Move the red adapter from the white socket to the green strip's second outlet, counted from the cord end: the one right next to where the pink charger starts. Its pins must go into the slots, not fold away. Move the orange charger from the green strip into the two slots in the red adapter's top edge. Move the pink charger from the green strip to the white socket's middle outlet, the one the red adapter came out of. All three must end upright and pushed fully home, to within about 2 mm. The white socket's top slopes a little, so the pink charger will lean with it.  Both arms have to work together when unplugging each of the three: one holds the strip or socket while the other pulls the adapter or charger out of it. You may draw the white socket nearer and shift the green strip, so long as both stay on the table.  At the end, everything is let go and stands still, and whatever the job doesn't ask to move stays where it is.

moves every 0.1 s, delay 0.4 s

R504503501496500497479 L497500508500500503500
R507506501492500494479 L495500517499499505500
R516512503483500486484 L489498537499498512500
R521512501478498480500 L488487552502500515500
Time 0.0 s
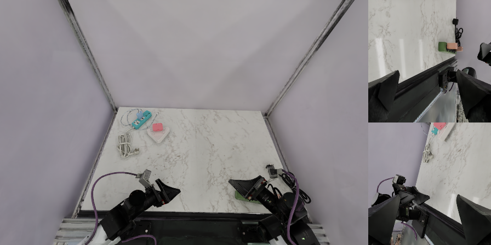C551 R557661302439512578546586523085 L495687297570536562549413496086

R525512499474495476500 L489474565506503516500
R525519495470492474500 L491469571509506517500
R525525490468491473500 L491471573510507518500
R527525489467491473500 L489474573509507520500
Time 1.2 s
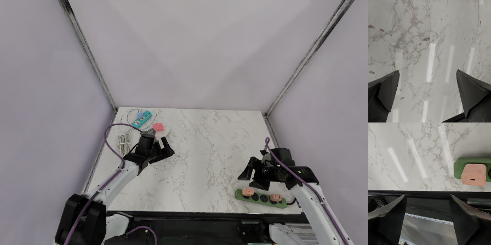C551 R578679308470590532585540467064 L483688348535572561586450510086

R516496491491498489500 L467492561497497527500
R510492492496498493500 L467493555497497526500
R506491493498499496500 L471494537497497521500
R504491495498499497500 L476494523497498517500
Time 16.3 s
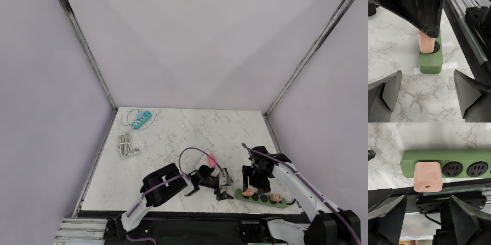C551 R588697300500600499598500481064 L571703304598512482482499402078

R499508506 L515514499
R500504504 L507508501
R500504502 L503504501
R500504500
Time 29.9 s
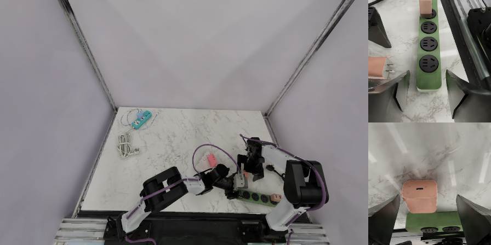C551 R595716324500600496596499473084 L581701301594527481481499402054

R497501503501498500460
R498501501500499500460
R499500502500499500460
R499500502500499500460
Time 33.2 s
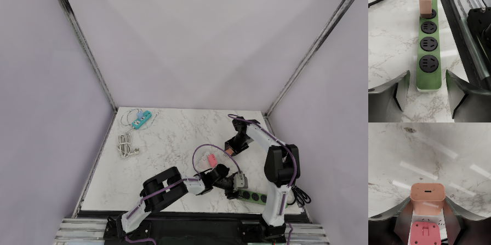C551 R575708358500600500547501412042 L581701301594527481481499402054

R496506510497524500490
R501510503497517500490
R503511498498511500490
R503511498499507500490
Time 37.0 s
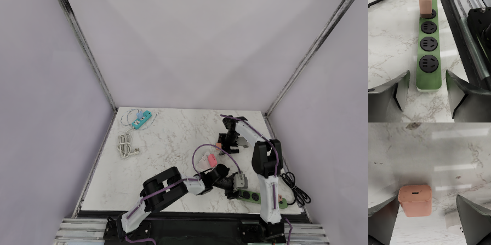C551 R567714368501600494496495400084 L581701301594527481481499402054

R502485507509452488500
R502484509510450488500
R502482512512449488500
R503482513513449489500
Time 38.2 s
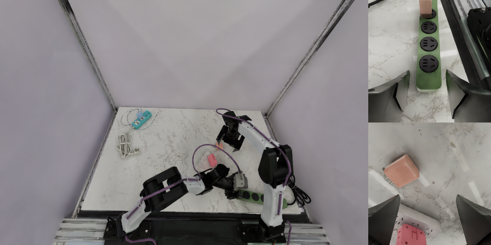C551 R573701364515597521588497452084 L581701301594527481481499402054

R493486531527448506500
R490484530527447506500
R489483529527448509500
R488483526526448512500
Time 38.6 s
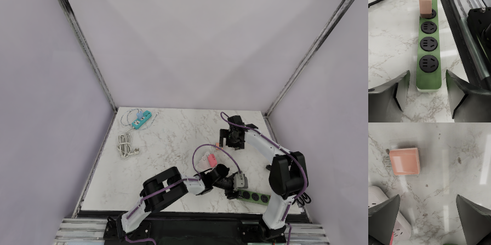C551 R574701363499593538600503495084 L581701301594527481481499402054

R489484524524450517500
R489485521522451520500
R488488517521451522500
R486492515519450523500
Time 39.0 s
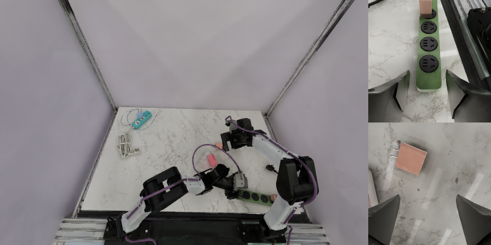C551 R576701365476586545592506539084 L581701301594527481481499402054

R486495513517450523500
R486496509517450523500
R487495503516453522500
R488496498515456522500
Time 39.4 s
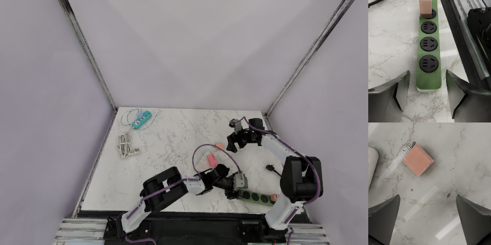C551 R578698367450576542573510568084 L581701301594527481481499402054

R488502495512466522500
R489509494509475522500
R489513493505486520500
R490512498505492518500
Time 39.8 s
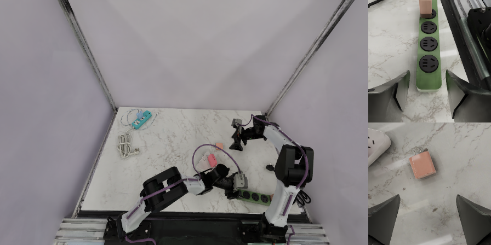C551 R578699371426563523536509593084 L581701301594527481481499402054

R491505504505497515500
R492501508505499513500
R493500509504501511500
R494501509502501510500
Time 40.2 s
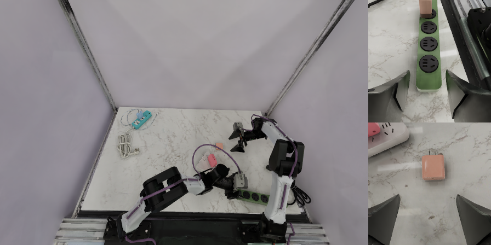C551 R577703369414552502506506600084 L581701301594527481481499402054

R495502509502502510500
R495502509502502509500
R496501508502502508500
R496498508502502507500
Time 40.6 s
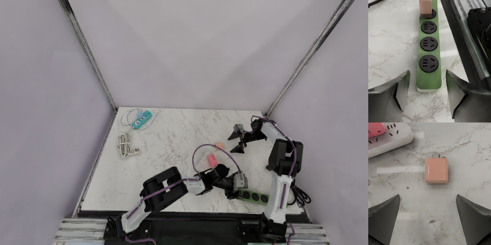C551 R577703368412548501503503600084 L581701301594527481481499402054

R497495508503501505500
R498495506503501503500
R499497504
hold
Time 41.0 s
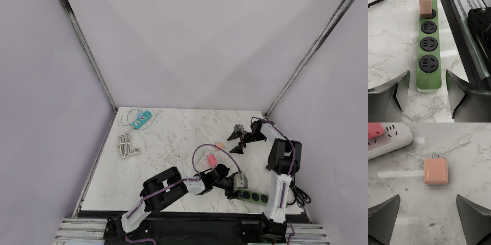C551 R576705369410544501504504600084 L581701301594527481481499402054

hold
hold
R500500498
R500500497
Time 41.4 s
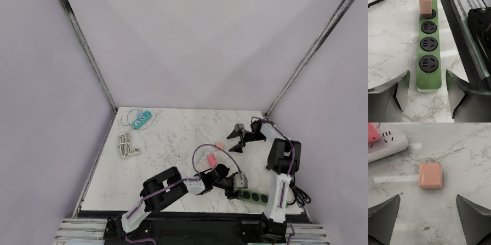C551 R575703371408540504504501600084 L581701301594527481481499402054

R500500497
R500500497
R500500497
R500500498
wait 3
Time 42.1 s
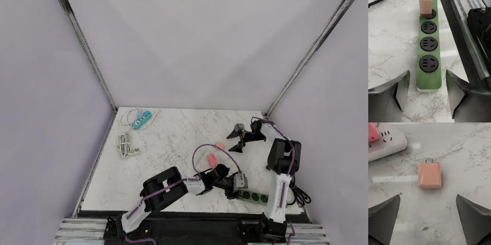C551 R575704371408540504505501600084 L581701301594527481481499402054

R498501500500499502500
R495503501500499505500
R490506502501499509500
R486510503501499513500
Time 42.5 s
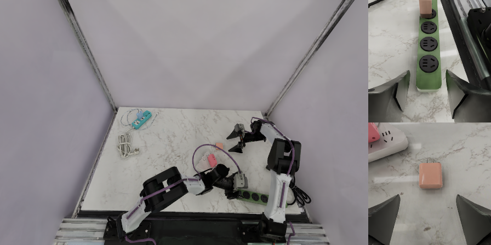C551 R575704370408540504505502600084 L581701301594527481481499402054

R483514504500499516500
R482518504500499517500
R481516505500500515500
R479511505502500513500
R478507505502500510500
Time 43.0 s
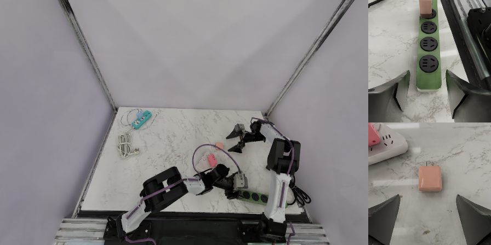C551 R574704371407537504505501600084 L581701301594527481481499402054

R476510504502499508500
R478514501500499506500
R480514501499500504500
R486511501499500504500
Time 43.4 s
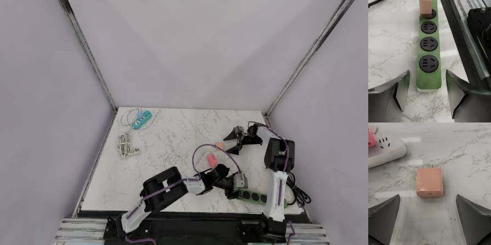C551 R571709372403525505505502600084 L581700301594527481481499402054

R490507502500500503500
R493500505502500503500
R494499504501500503500
R494499502500500503500
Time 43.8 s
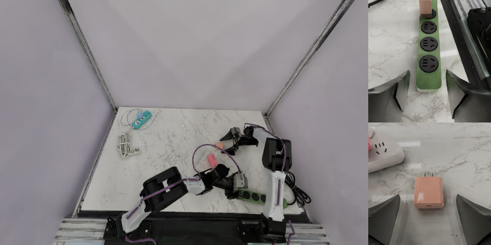C551 R566712371402522504504502600084 L581700301594527481481499402054

R493499501500500503500
R494499501
R495500500
R497501499
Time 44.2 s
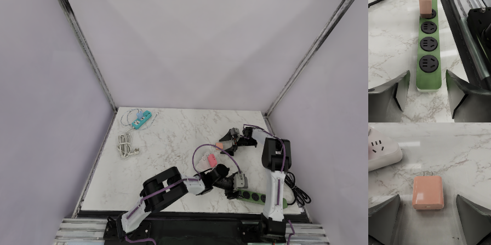C551 R565713372403522504505501600084 L581700301594527481481499402054

hold
R501502499
R501502499
R501502499
